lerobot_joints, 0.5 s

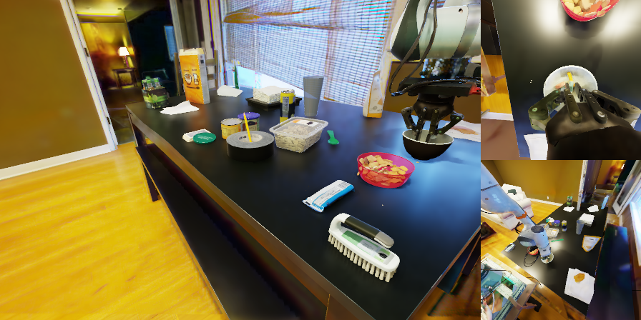R joints -11 24 -19 -147 38 167 22, 332 -258 49, -1 2 -100, 100 3 0, 20. Camera 154 506 322, 73 -53 -44, -61 -79 -6
{"j1.pos": -11.4, "j2.pos": 23.6, "j3.pos": -19.5, "j4.pos": -146.8, "j5.pos": 37.9, "j6.pos": 166.8, "j7.pos": 22.4, "grip.pos": 22}

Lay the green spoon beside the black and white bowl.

{"j1.pos": -11.9, "j2.pos": 24.0, "j3.pos": -19.2, "j4.pos": -146.3, "j5.pos": 38.7, "j6.pos": 167.3, "j7.pos": 20.7, "grip.pos": 23}
